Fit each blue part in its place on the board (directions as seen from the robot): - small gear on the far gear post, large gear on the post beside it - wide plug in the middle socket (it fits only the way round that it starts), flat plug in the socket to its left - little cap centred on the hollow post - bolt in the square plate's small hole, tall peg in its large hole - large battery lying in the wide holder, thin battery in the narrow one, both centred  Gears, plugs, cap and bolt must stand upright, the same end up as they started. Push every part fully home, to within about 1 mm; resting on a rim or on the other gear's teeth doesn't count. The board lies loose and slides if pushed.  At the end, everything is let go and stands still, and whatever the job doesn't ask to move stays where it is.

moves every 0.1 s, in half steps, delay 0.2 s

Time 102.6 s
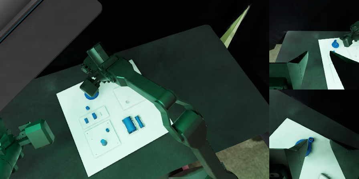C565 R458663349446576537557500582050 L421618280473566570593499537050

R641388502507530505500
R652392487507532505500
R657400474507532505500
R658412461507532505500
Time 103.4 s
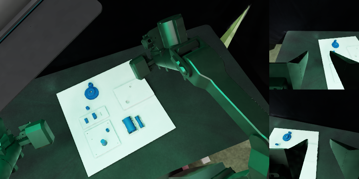C565 R516623340463568563586498551050 L421618280473566570593499537050

R593482442506522502500
R572488450503518503500
R552494461501514503500
R532496477502508501500
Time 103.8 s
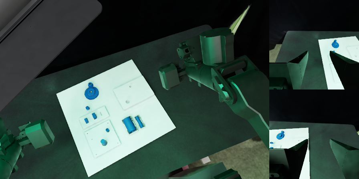C565 R533618330472565571592498539050 L421618280473566570593499537050

R513500490
R503500499
hold
hold
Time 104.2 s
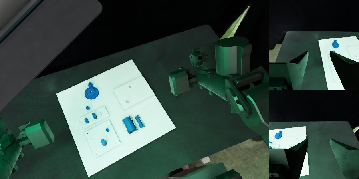C565 R539617326475564572594498534050 L421618280473566570593499537050

hold
hold
hold
hold
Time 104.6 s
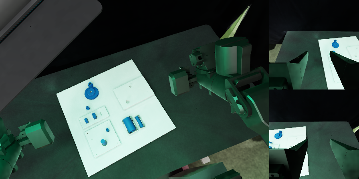C565 R539617326475564573594498534050 L421618280473566570593499537050

hold
hold
hold
hold
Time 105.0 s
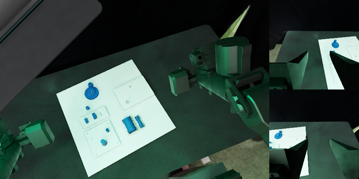C565 R539617326475564573594498534050 L421618280473566570593499537050

hold
hold
hold
hold
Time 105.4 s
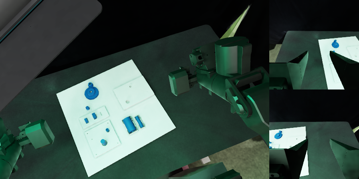C565 R539617326475564573594498534050 L421618280473566570593499537050

done
